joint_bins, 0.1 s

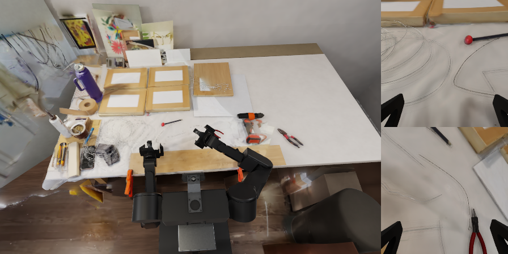R joints -47 33 57 -110 -29 -4 66, 488 -78 99, 70 32 -64, 67 -59 45, 99. L joints 3 -6 3 119 5 0 -55, 446 242 66, 92 2 -38, 1 -100 -3, 99. Camera -182 20 1208, 55 -2 -83, -6 -100 -1

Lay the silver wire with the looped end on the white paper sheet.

112 127 144 143 123 134 123 253 128 128 128 128 128 128 128 253
